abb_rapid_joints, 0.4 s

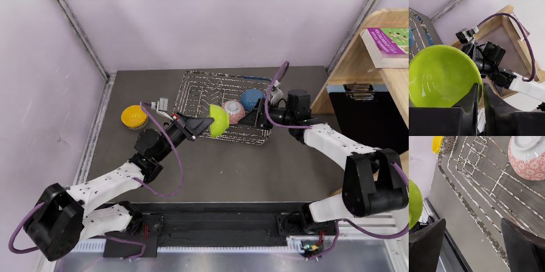R joints 10 85 48 5 -45 30, 341 -107 160, 46 81 -38, 35 -55 -76, 74. L joints -37 67 28 50 9 -62, 272 27 286, 68 -71 19, -47 -22 86, 5. Camera -110 20 854, 49 3 -87, 0 -100 -4
T_ROB_R: MoveAbsJ [10.3,85.4,48.2,4.8,-44.5,29.7], vmax, fine, tool0;
T_ROB_R: g_MoveTo 74.1;
T_ROB_L: MoveAbsJ [-37.1,67.2,28.3,50.0,9.5,-61.7], vmax, fine, tool0;
T_ROB_L: g_MoveTo 5.0;

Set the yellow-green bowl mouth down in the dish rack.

T_ROB_R: MoveAbsJ [12.0,80.8,32.2,43.4,-45.3,67.3], vmax, fine, tool0;
T_ROB_L: MoveAbsJ [-37.1,67.2,28.3,50.4,9.5,-61.7], vmax, fine, tool0;
T_ROB_L: g_MoveTo 0.0;
